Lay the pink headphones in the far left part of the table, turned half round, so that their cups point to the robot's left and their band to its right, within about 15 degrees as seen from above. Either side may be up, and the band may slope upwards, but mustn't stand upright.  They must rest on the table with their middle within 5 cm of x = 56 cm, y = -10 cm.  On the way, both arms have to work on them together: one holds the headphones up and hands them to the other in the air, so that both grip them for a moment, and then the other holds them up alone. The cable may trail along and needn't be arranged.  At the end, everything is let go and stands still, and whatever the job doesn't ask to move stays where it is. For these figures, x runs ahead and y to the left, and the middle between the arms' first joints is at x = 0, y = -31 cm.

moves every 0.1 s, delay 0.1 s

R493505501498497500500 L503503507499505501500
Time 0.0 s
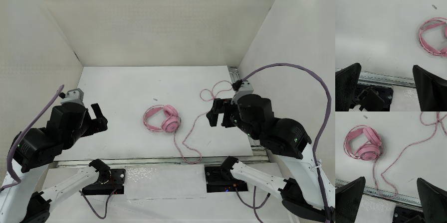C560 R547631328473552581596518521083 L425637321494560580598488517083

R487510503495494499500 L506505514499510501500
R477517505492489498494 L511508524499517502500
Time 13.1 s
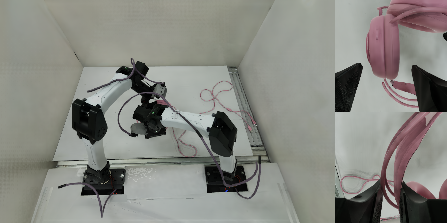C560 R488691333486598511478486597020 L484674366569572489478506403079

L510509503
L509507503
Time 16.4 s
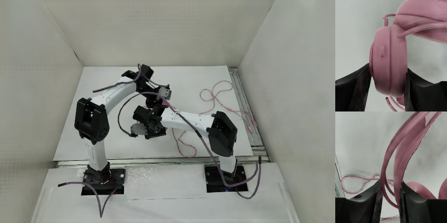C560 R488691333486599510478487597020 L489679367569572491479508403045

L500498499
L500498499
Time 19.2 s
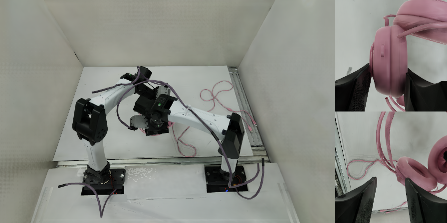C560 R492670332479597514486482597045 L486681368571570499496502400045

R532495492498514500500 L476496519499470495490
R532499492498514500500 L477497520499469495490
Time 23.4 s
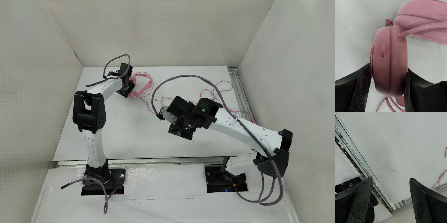C560 R519663325478593528532479593059 L435697404471582549550469581045

L476504507503492509490
L477501506503493509490
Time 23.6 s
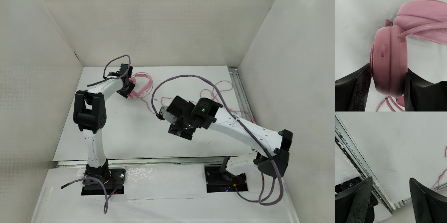C560 R519663325478593528532479593059 L435698404471583548548469582045

L477501506503493509490
L477501506503493509490
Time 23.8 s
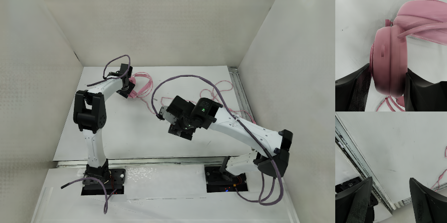C560 R519663325478593528532479593059 L435698404471583548548469582045

L478501506503493509490
L479501506503494509490
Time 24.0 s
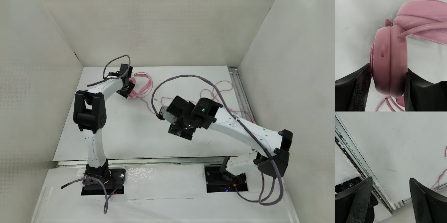C560 R519663325478593528532479593059 L434698404469582548547469583045

L481500505502495508490
L485500503502496507490
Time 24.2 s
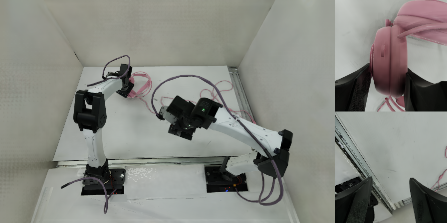C560 R519663325478593528532479593059 L432699405467581548546470583045

L490499501501498505490
L495498500501499503490
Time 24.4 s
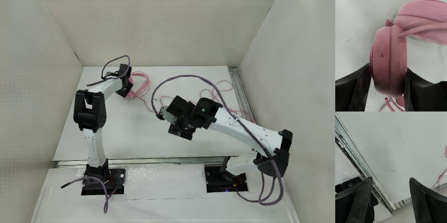C560 R519663325478593528532479593059 L429699406462579548545471584045

hold
L502499499
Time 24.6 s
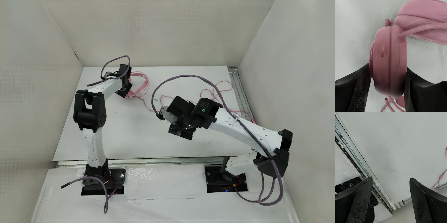C560 R519663325478593528532479593059 L429699406461579548545471584045

L503499499
L503499499
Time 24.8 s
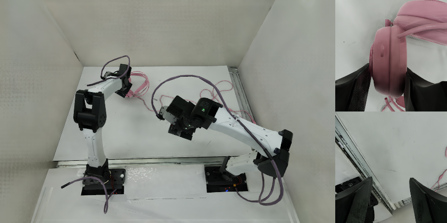C560 R519663325478593528532479593059 L428699406461578548545471584045

L503500498
L503500498
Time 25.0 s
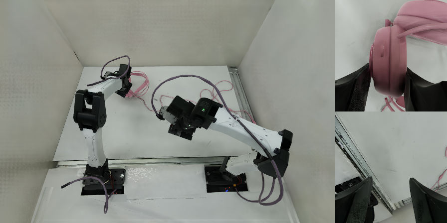C560 R519663325478593528532479593059 L429698406461578548545471584045

L502500498
L502500498
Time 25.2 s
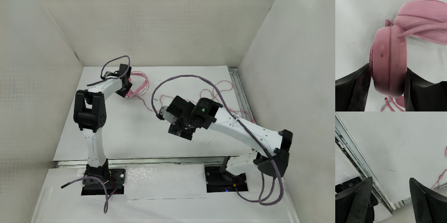C560 R519663325478593528532479593059 L429699406461578548545470584045

L502500498
L502499499
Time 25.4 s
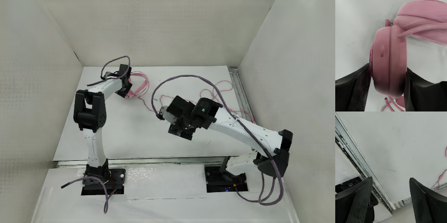C560 R519663325478593528532479593059 L428699406461578548545471584045

L502498499
L502498499
L502498499500501500514
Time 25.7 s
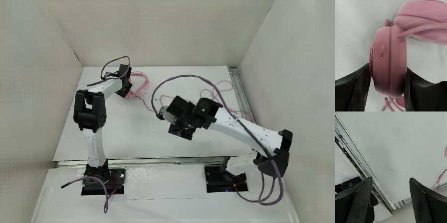C560 R519663325478593528532479593059 L428699406461578548545471584045

L502498499499501500506
L502498499499501500505
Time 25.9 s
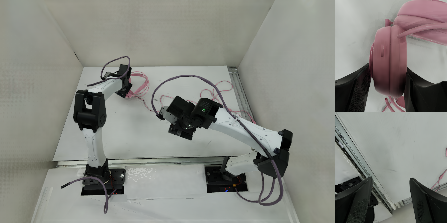C560 R519663325478593528532479593059 L429699406461578549545470584054

L501499498
L500499498
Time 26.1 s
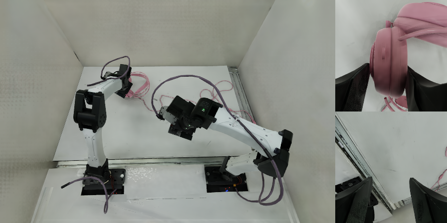C560 R519663325478593528532479593059 L429699406461578549545470584051

L500499498
L500499498
